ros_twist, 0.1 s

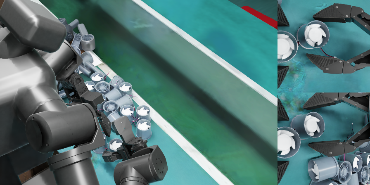R 236 -74 33, 2 70 -71, 100 -3 0, 74. L 207 -14 36, 7 -49 -87, -99 -14 0, 74. Camera -176 -736 1137, 42 54 -72, 79 -61 0

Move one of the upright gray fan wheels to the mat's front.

right_twist: {linear: {x: -0.001, y: -0.002, z: 0.005}, angular: {x: 0.00, y: 0.00, z: 0.00}}
right_gripper: {position: 0.074}
left_twist: {linear: {x: 0.000, y: 0.000, z: 0.000}, angular: {x: 0.00, y: 0.00, z: 0.00}}
left_gripper: {position: 0.074}
